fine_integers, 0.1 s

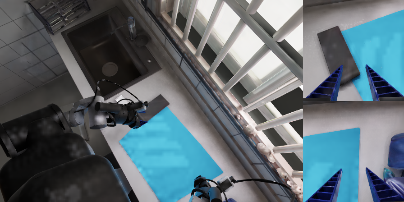R 363 -225 102, 38 4 -92, 0 -100 -4, 54. L 302 180 63, 64 -26 -72, -30 -95 8, 52. Camera 213 -23 978, 17 27 -95, 85 -53 0
36279,-22488,10239,-30410,121,-5974,5358,30169,18009,6320,27276,-3675,10703,5196

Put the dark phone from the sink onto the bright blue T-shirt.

36273,-22487,10234,-30418,122,-5947,5188,30165,18004,6315,27270,-3680,10696,5267
